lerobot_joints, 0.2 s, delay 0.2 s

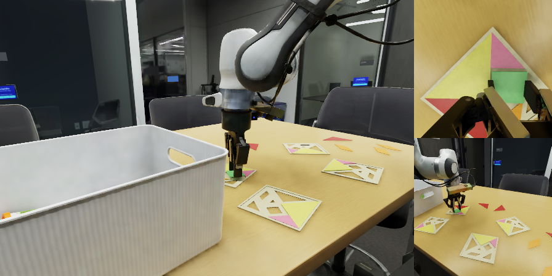R joints -13 22 32 -124 -19 143 -41, 536 185 20, 0 0 -100, -96 29 0, 41. Camera 26 535 273, 86 -45 -26, -47 -88 -2
{"j1.pos": -12.6, "j2.pos": 22.1, "j3.pos": 31.5, "j4.pos": -123.6, "j5.pos": -19.0, "j6.pos": 142.6, "j7.pos": -41.2, "grip.pos": 47}

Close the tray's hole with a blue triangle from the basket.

{"j1.pos": -12.6, "j2.pos": 22.3, "j3.pos": 31.6, "j4.pos": -123.2, "j5.pos": -18.9, "j6.pos": 141.9, "j7.pos": -41.4, "grip.pos": 37}
